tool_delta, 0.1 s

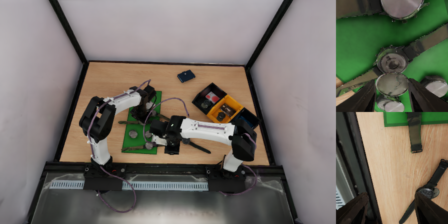R 47 868 299, 0 100 0, 8 0 100, 55. L -114 923 474, -3 100 -2, 84 1 -54, 38. Camera 972, 3 87 50, 100 -3 0

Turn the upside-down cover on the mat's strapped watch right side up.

R500500500500500500501 L496500490500500500494
